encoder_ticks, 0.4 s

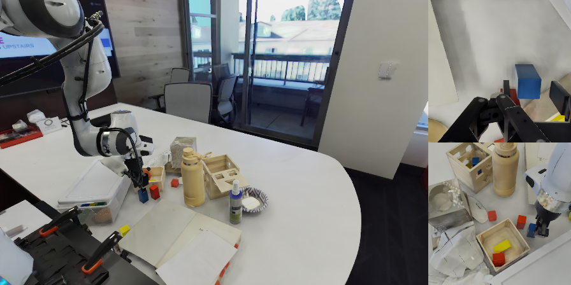R joints 7 41 2 -132 -18 173 34, 473 107 82, 0 0 -100, 16 99 0, 52. Camera 16 -546 658, 77 46 -45, 50 -86 -2
2130,2512,2073,543,1849,4022,2436,52

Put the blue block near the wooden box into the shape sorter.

2136,2560,2067,580,1846,4032,2435,52
